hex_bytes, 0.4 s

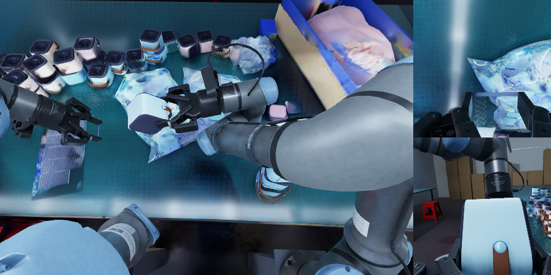R -135 464 305, -98 4 -21, -20 4 98, 71. L -335 556 303, 47 87 11, -16 -4 99, 52. Camera 768, -1 89 45, 100 1 0

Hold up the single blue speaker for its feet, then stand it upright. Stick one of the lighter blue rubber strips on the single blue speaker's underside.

80080080080080080061023772A6268395A77A765A
